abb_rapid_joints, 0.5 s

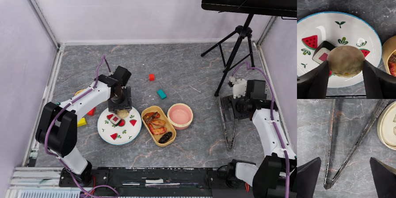R joints -9 66 46 -40 -7 -20, 254 -330 99, 50 5 -87, 22 -97 7, 84. L joints -27 96 67 -48 -5 -32, 283 158 73, 25 -3 -97, 9 -99 5, 51. Camera -169 7 969, 49 3 -87, 1 -100 -3
T_ROB_R: MoveAbsJ [-8.8,66.5,45.6,-40.1,-7.0,-20.1], vmax, fine, tool0;
T_ROB_R: g_MoveTo 84.0;
T_ROB_L: MoveAbsJ [-26.8,95.6,67.4,-48.2,-5.3,-31.9], vmax, fine, tool0;
T_ROB_L: g_MoveTo 50.5;

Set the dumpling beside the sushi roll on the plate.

T_ROB_L: MoveAbsJ [-30.4,90.3,63.9,-56.3,-6.7,-58.1], vmax, fine, tool0;
T_ROB_L: g_MoveTo 8.7;
